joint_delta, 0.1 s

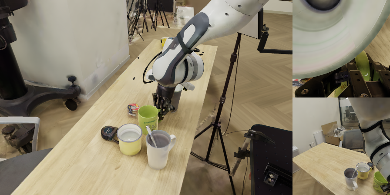R joints -43 44 10 -110 7 154 -91, 529 -311 45, 11 14 -99, -77 64 1, 17. Camera 346 368 663, 27 -76 -59, -94 -34 0

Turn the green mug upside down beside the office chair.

R498485502493501494500483
